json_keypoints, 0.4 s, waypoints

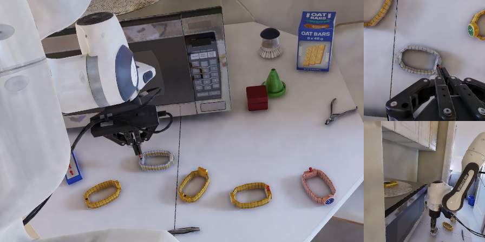R 498 131 46, 0 0 -100, -31 95 0, 5. Camera -101 -184 691, 71 23 -66, 17 -97 -15
{"arm": {"points": [498.4, 130.8, 165.9, 502.3, 119.6, 45.9, 494.5, 143.2, 46.0]}}

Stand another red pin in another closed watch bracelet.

{"arm": {"points": [501.5, 130.6, 165.0, 504.6, 121.5, 45.0, 498.4, 140.5, 45.0]}}
